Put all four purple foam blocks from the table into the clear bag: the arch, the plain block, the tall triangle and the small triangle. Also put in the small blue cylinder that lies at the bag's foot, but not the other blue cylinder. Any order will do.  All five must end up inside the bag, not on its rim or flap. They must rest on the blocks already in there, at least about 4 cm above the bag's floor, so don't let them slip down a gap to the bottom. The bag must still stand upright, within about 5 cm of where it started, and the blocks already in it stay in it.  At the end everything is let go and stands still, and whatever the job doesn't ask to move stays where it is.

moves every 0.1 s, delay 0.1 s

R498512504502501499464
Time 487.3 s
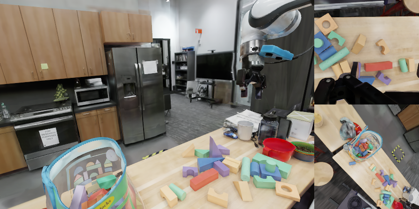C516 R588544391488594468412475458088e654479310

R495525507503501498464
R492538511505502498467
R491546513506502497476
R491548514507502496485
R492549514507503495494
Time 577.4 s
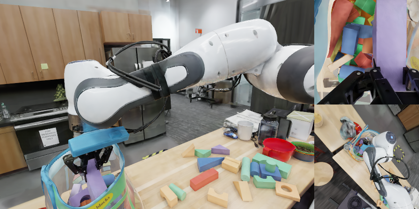C516 R441586347488599500423491437032e568511336

R499532485
R500529485
R500528485
R500528484
R500528484
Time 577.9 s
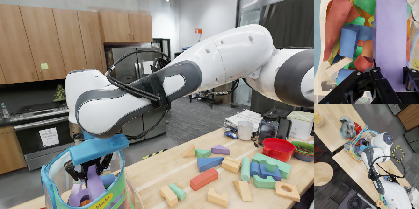C516 R441590347488599500423491437032e568512336

R500526484
R500523484
R500521484
R501519485
R501518485
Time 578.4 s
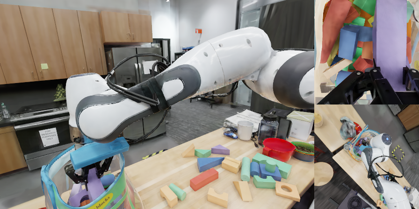C516 R441592347489599500423491437032e567513335

R501518485
R500517486
R500512490
R500506496
hold
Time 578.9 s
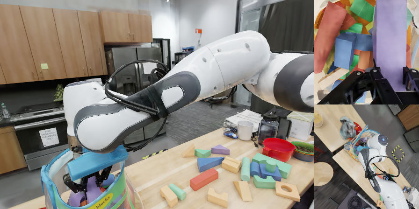C516 R441598343490599499422492438032e566514334

R500497502
R501496502
R501496502
R501496501
R501496501
R501497500
R501498499
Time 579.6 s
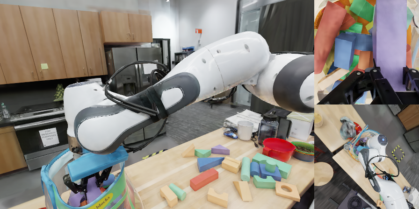C516 R441597344490599499422491439032e566514335

R501499499
hold
hold
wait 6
R502500500499500500526
R502500500499500500526
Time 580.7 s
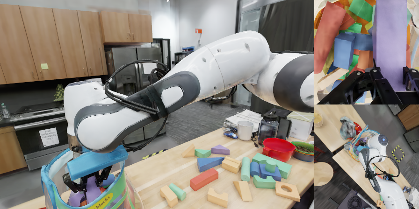C516 R441597343489599498421491439035e566514335

R502500500500500500526
R502500500500499500519
R501500499500499500510
hold
hold
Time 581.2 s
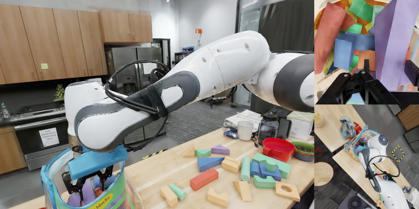C516 R441597344490599498422491438058e566513335

hold
hold
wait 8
R501486501
R502472501
R505450502
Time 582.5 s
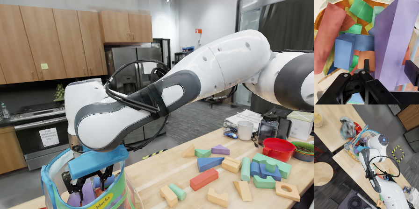C516 R441593343488599498422490438058e568511335

R508433502
R511423504
R512420505
R520438513501498498500
R527458521501497498500
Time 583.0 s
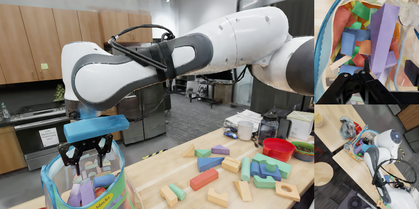C516 R445569344488599497422489438058e573505335

R534474527501496497500
R529489522501497497500
R534496523501497497500
R538500523501497497500
R542502527501496498500
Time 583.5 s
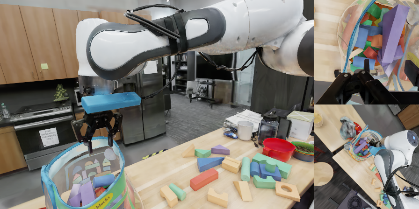C516 R455562353490600497426491434058e581497337

R533501523502497499500
R534502525502497500500
R536504526502497500500
R539506529502496500500
R532505524502497500500
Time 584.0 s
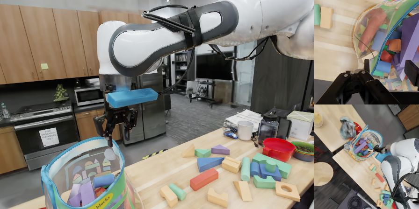C516 R466563361492600498428493431058e589490339

R533505526501497501500
R534506526501497501500
R537507530502497501500
R529505524501498501500
R530505525501497501500
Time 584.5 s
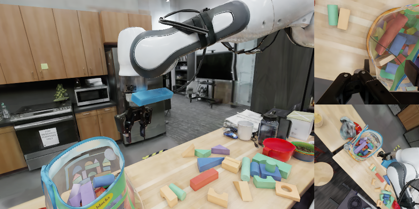C516 R478566370494600498431494428058e597485340

R531506525501497501500
R535508529501496501500
R527506524501497502500
R529506525501497502500
R530507526501497502500
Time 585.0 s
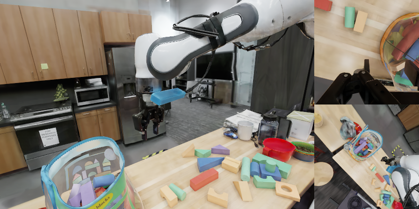C516 R490569379494600498435495425058e605481340

R533509529501496501500
R526506524501497502500
R527506525501497502500
R528507526502497502500
R532509529502497501500
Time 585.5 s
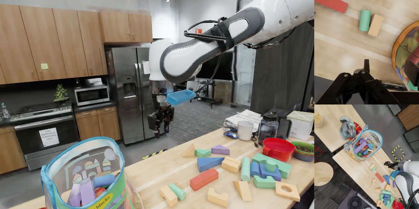C516 R501573387495600498438495421058e611479341

R525506524502498501500
R526506526502497501500
R527507528502496502500
R532509532502496501500
R525507527502497501500
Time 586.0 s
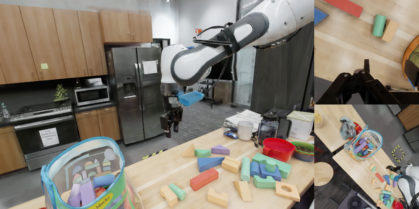C516 R514578396496600497442495419058e616478341

R526507528502497501500
R527507528503497501500
R531509532503496501500
R525506527503497501500
R526507529503497501500
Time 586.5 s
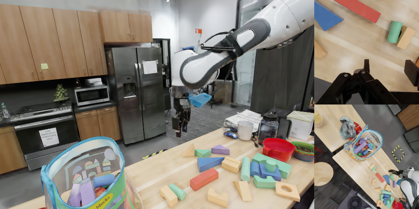C516 R523582404496600497445495417058e619477342

R527508530503496501500
R531510534503496501500
R525507529503497501500
R526508530503497501500
R527508530503496500500
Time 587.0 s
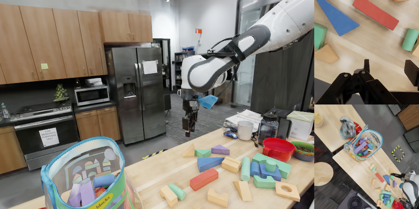C516 R534587412496600497449495414058e621477343

R531510533503495500500
R524507529503496500500
R526508531504497500500
R526510532504496500500
R531513536504496500500
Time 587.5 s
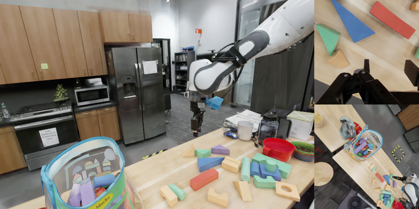C516 R544592419497600497453496412058e623477344

R525510532503497500500
R526511533503497500500
R525513535503496499500
R528517538503495499500
R522514534503497499500
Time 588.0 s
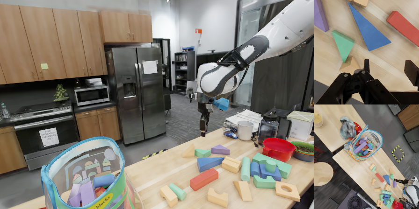C516 R556597427497600497457496410058e624477346

R523516535503497499500
R523517536503497500500
R527520539503496500500
R521516534503497500500
R523518535503497499500
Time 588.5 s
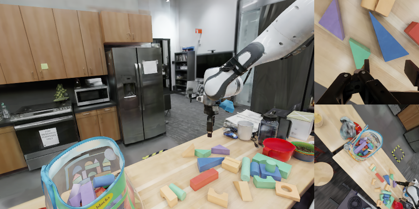C516 R566603436498600498462497408058e622478350

R523519536502497499500
R527521539502496499500
R521517535502497499500
R522519537503497499500
R522520539503497499500
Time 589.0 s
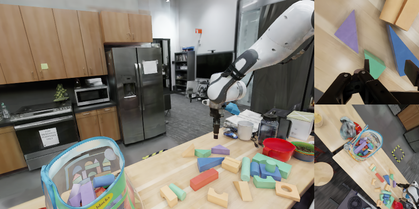C516 R577611443498600498466497406058e618480355

R523522541503496499500
R520519539503497499500
R516519536503498499500
R511518533503498499500
R509517531503499499500
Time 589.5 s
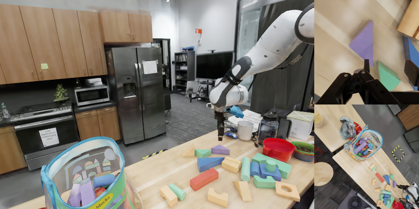C516 R584618448498600498469497405058e616483359

R507516529503499499500
R505514527503499499500
R503511526503499499500e492511519
R502509525e494511517
R501508524
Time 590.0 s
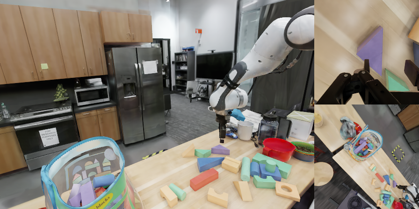C516 R587623451498600498470498405058e613485363

R503508524
R502508524
R501506522
R499504521
R497503520
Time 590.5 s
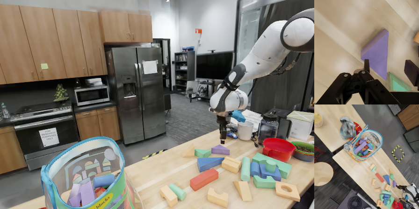C516 R589625453499600498470498405058e613486365

R496501520
R496501519
R497501517
R498502512
R499502506
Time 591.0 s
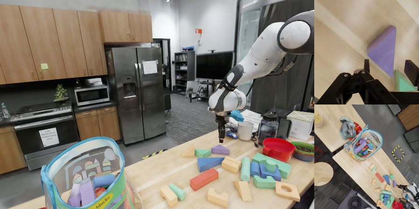C516 R588625457499600500470500405058e612487367

R500501502
hold
R500498498
R500498498
R500498498
R500498498
R500498498
R500498498
R500498498
R500498498
R500498498
R500498498
R500498498
R500499497
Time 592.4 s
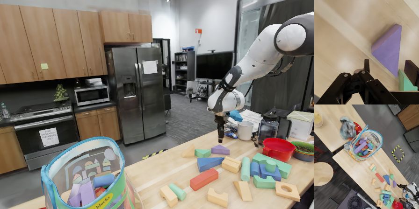C516 R588625458499600501470500405058e611488368

R501500497
R501500497
R501500498
hold
hold
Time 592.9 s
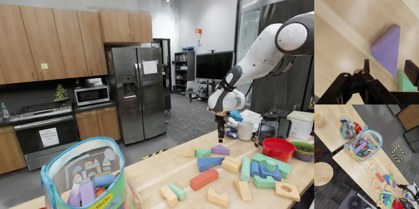C516 R588625458499600500470500405058e611488368

hold
hold
R499511499500498500520
R498521497500496500520
R498529498500497499518
R499533501500498499509
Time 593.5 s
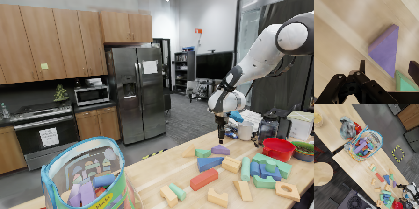C516 R587627456498600500472500404077e611488368

R500533504
R501530506
R501526507
R500522508
R500519508
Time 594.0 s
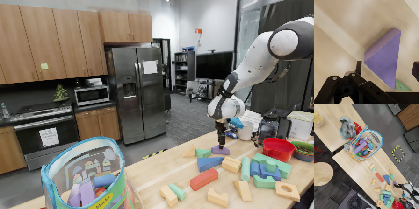C516 R588635455499600500473500404078e608491371

R499518509
R499518509
R499517509
R499515509
R499512510
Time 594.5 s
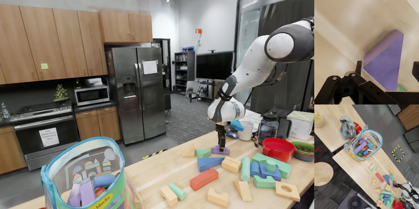C516 R588639454499600500473500404078e607493373

R498510510
R498508510
R498508510
R498508510
R499508508
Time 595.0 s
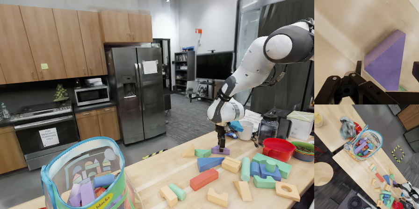C516 R588639455499600500473500404078e607494374

R499507506
R500504503
R500501502
hold
R500497499
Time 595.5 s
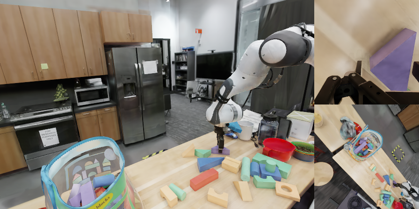C516 R588642457500600500473500404078e605496376

R500498498
R500498498
R500498498
R500498498
R500498498
R500498498
R500498498
R500498498
R500498498
R500498498
R500498498
R500499497
R501499497
R501500498
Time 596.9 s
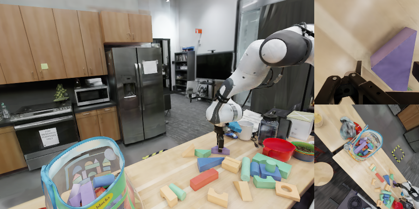C516 R587641457499600500473500404078e606495376

hold
hold
hold
R500500500500500500460
R500500500500500500460
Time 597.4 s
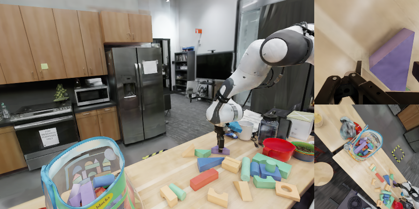C516 R588641457499600500473500404071e606495375

R500500500500500500460
R500500500500500500460
R500500500500500500460
R500500500500500500460
R500500500500500500460
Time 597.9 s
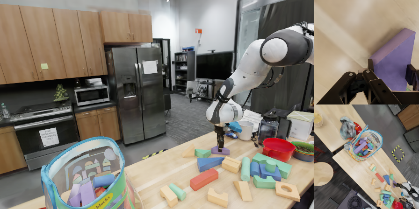C516 R587641457499600500473500404048e606495375

R500500500500500500460
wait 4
R500486500
R500472500
R497450497
R495433493
R483428481498502499490
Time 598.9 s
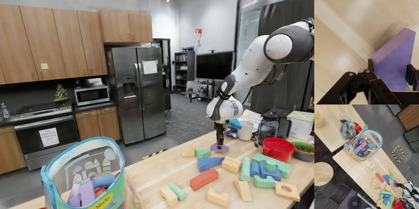C516 R586632458498600501474501403048e609491371

R471430470498505500490
R461438461498506500490
R456446456498506500490
R455451455498506499490
R455454456498507499490
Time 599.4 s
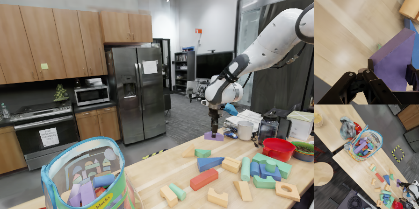C516 R571609447494600500471499404048e617481357

R454456457498507499490
R453458458498507499490
R459464463499507499490
R464469468499506498490
R469473473499506498490
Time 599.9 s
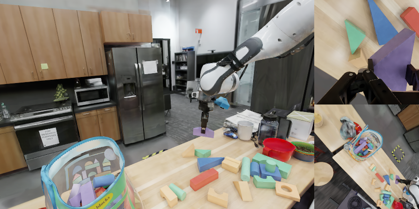C516 R552594432490600499466496406048e622477347

R480481482499505497490
R479481484499505497490
R476480484500505497490
R470478481500505497490
R475481485500505497490
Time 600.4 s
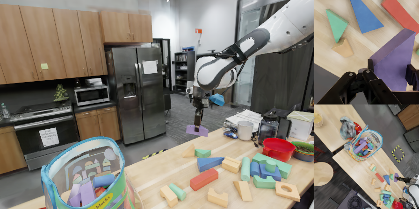C516 R542587423488599498463494407048e624476344

R474481484499505496490
R474481483499505496490
R469479481499505497490
R475483485500505497490
R473483484500505497490
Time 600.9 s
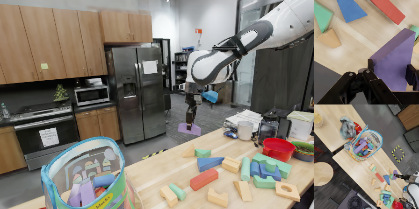C516 R531580415487599498461493408048e624476342

R472482483499505497490
R468480480499506497490
R473484485499505497490
R471485484499505497490
R469486483499506497490
